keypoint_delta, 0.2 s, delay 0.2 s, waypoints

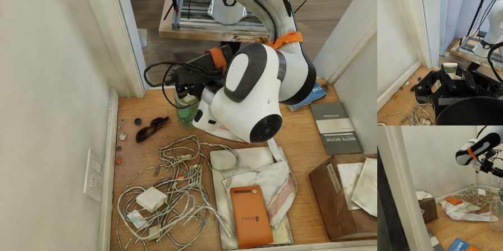R -7 558 451, -43 48 76, 86 -3 50, 43. Camera 815, 0 89 45, 100 0 0

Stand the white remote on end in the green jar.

R505553486535502518465506478
